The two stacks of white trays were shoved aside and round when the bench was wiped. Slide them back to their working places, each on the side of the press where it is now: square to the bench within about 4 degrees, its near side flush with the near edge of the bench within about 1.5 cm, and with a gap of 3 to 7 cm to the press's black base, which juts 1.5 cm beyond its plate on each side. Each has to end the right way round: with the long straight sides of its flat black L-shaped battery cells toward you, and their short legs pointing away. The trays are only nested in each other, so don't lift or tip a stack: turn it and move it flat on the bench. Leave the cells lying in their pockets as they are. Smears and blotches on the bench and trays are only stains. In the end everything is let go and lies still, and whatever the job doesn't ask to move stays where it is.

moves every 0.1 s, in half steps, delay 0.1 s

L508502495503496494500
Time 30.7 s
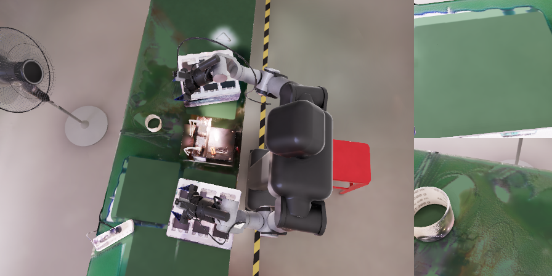C575 R460797388419557488486500599104e577775391 L469795252420556522526500597104e575793229

L517506492505494485500
L527506487508490477500e466490465
L532508483509486471500e457486454
L534508480507486469494
L534506482509484471494
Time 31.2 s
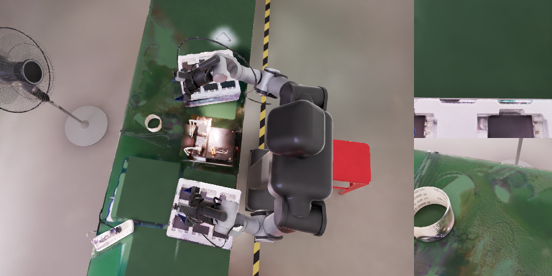C575 R460797388419557488486500599104e577775391 L476798249431570519516489598103e568790222

L534510480507480471493e458468428
L536512482507480469500e457436360
L538518476501484468494
L536518476501482468495
L536520480501480470494e466430427
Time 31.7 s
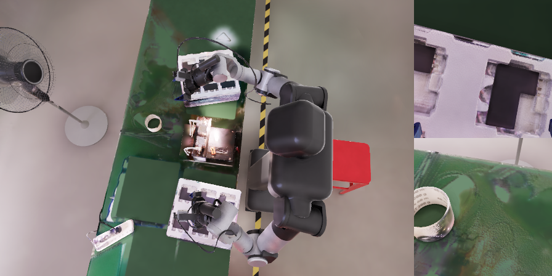C575 R460797388419557488486500599104e577775391 L485800245449584515496480598094e558780205

L534520478499480470500
L534522480499480470494
L532524481499478470495e477450468
L532528481497478470495e477454474
L526526483495480474500
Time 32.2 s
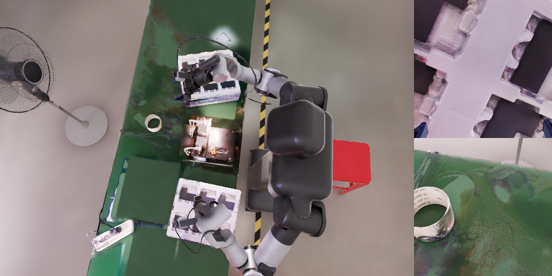C575 R460797388419557488486500599104e577775391 L496807240475597507469485594085e550764191

L515516490498486484500
L513514493499488486500e487474489
L515516492496488484500e485468488
L511516491495490486500
L510514495497492490500
